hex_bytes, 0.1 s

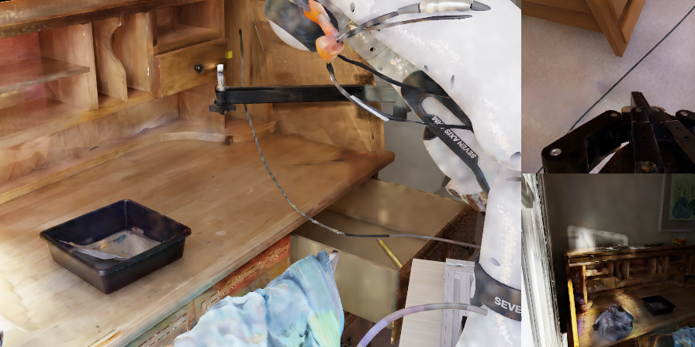R 502 595 997, 65 75 11, -19 30 -93, 0. Camera 715, 0 40 91, 100 0 0

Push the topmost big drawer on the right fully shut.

7B27F081B7B7728817FEA
